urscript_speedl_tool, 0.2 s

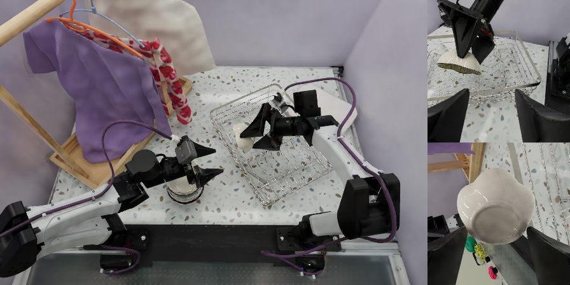R 115 761 435, -81 52 26, 54 84 -1, 79. L 8 703 333, 94 -2 34, 34 -1 -94, 60. Camera 952, 0 87 48, 100 0 0

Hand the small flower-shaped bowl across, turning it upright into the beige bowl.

speedl(in_tool([-0.115, -0.065, 0.010, 0.64, 0.08, 0.33]), a=5) # right
rq_move(53) # right
speedl(in_tool([0.000, 0.000, 0.000, 0.00, 0.00, 0.00]), a=5) # left
rq_move(76) # left
